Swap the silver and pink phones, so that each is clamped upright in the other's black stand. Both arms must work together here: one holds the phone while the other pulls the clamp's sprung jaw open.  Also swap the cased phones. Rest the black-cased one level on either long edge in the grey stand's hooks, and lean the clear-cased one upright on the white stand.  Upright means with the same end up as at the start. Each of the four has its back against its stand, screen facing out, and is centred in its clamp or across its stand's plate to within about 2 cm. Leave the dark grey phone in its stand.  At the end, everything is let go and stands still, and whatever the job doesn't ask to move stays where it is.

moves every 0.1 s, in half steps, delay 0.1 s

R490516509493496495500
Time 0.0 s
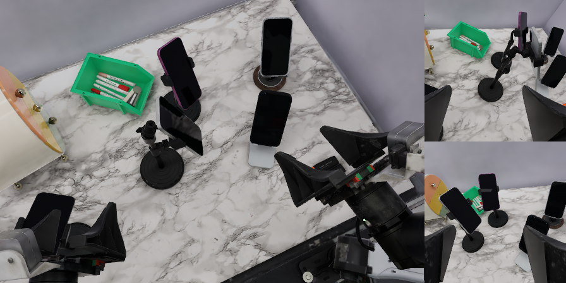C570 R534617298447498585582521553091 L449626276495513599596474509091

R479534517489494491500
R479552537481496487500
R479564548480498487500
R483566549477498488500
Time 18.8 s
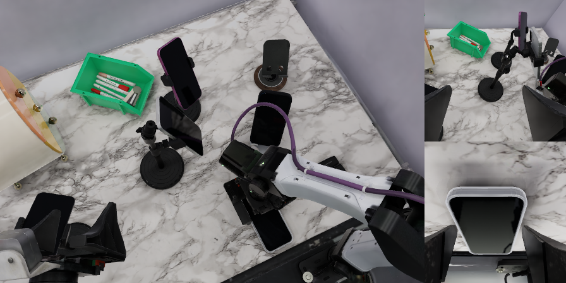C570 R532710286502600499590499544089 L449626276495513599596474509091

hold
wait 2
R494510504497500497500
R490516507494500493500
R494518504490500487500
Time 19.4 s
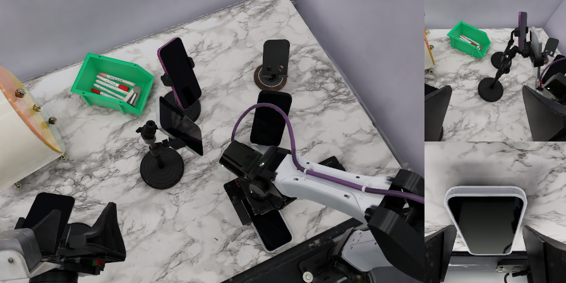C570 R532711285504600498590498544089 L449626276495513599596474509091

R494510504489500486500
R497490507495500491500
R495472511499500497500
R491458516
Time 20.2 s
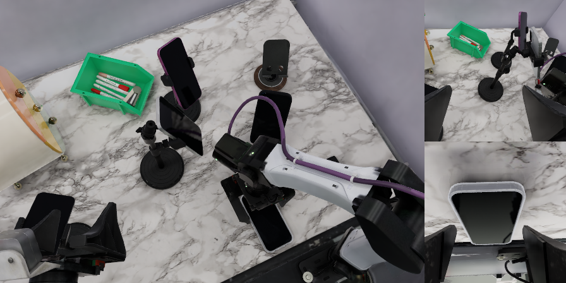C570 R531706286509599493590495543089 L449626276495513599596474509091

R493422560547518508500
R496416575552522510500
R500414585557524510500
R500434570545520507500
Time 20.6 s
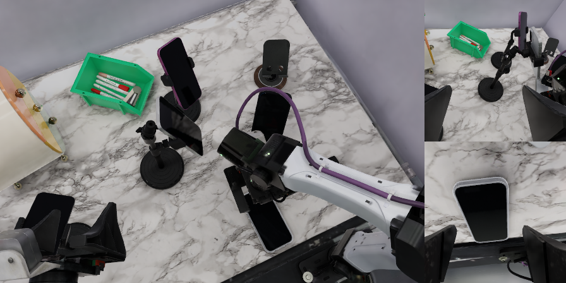C570 R531696293504599513594492533089 L449626276495513599596474509091

R497434575546520509500
R493432584548520510500
R493440576542518510500
R491426586549518513500
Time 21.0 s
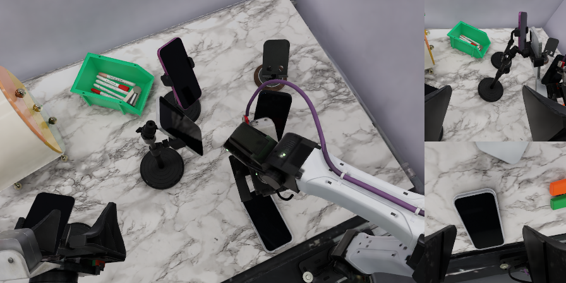C570 R532691298504596526596489525089 L449626276495513599596474509091

R490418592553520513500
R492426584549518513500
R490414592553522514500
R493410595557524514500
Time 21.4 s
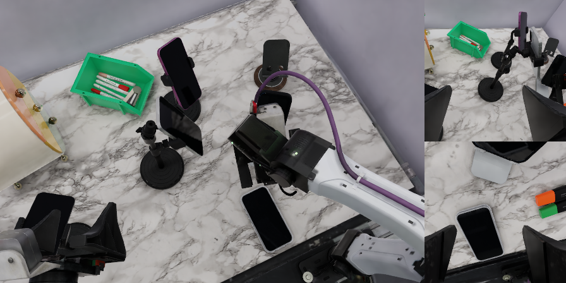C570 R532684306503590543598489516089 L449626276495513599596474509091

R494416587551522514500
R494408593555524513500
R497402597559526515500
R495412585551522514500
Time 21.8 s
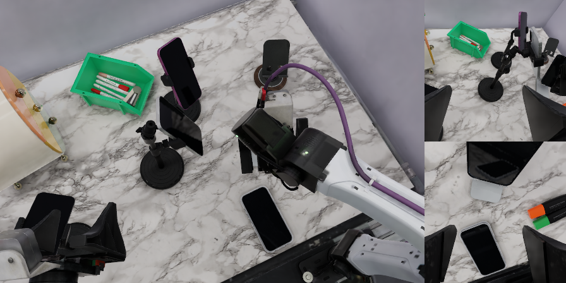C570 R533679314505583555599489508089 L449626276495513599596474509091

R500418585553524513500
R506422586556528512500
R508426586561530511500
R510432585562532512500
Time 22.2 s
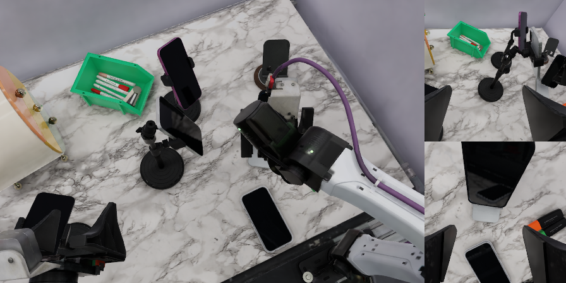C570 R533673322508573568600491498089 L449626276495513599596474509091

R510454577553528508500
R509474569544522504500
R505488563531516503500
R503498558521510503500
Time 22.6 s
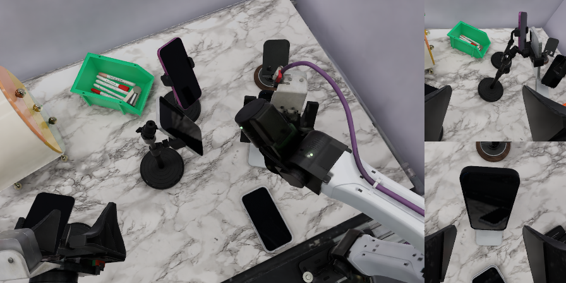C570 R534671329513560579599495488089 L449626276495513599596474509091

R502500549513504501500
R504498541512504499500
R503498534509502500500
R499496528509502500500
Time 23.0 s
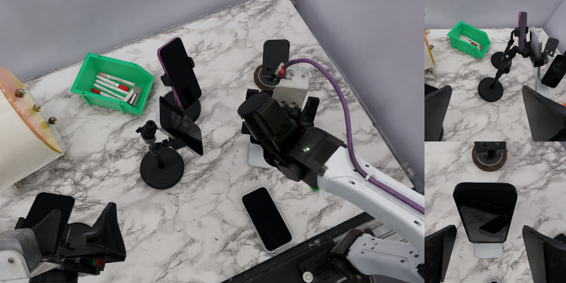C570 R535673334515557581599495485089 L449626276495513599596474509091

R498490523508502501500
R496480520508500501500
R493474516509500504500
R493468516511500505500
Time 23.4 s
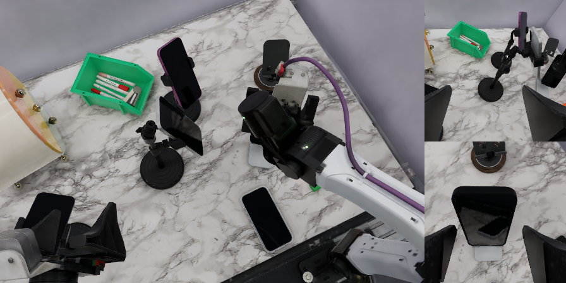C570 R536673335516557581599495484089 L449626276495513599596474509091

R493468516511500505500
R493468516511500505500
R493470516511500505500
R493468516511500505500
R493470516511500505500
R493470516511500505500
R494470515509502504500
R497474512509502504500
R498478510507502503500
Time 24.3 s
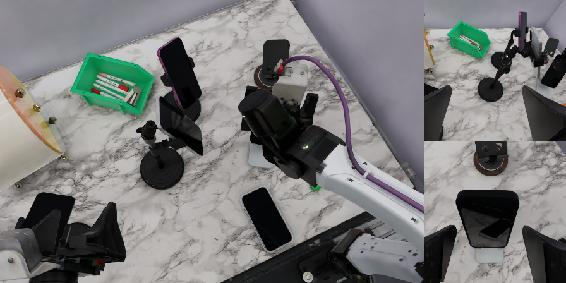C570 R534671337514555582599497485089 L449626276495513599596474509091

R503490503
R505498502
R506502501
R504502500
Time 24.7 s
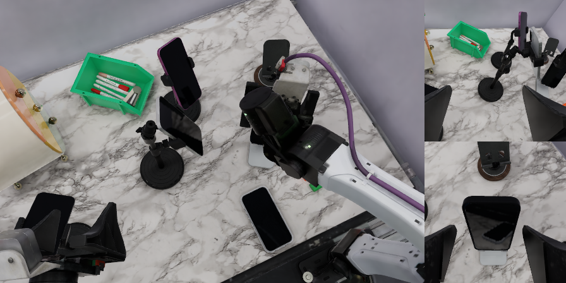C570 R534669337514553583599498485089 L449626276495513599596474509091

hold
hold
hold
hold
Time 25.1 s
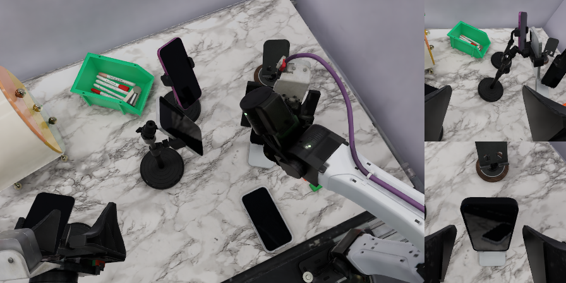C570 R535669337515553584599497484089 L449626276495513599596474509091

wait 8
R500516509
R500528520
R500528520
R503536523497498501500
R504538521
R502536516496496500500
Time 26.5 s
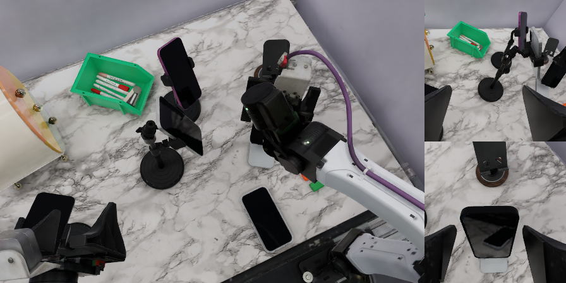C570 R535670341516551584598499482089 L449626276495513599596474509091

R501538513494496499500
R499540508492494499500
R500540504492494499500
R497528501494494499500
